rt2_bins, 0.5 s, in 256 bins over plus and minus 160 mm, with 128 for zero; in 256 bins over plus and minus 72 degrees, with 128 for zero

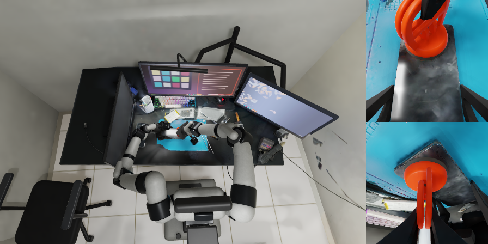R 440 61 71, 36 33 -88, -68 73 -1, 12. L 445 132 15, -9 -76 -65, -99 11 1, 75. Camera 15 57 1248, 38 -1 -93, -5 -100 -1

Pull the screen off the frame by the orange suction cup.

0 130 128 135 124 128 128 255 127 127 127 128 128 128 49
